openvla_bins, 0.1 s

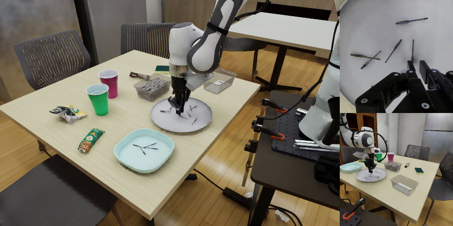R 41 -10 965, 0 82 57, -61 45 -65, 16. Camera 583, -1 -82 -58

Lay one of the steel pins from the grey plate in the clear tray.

128 129 129 128 128 128 44
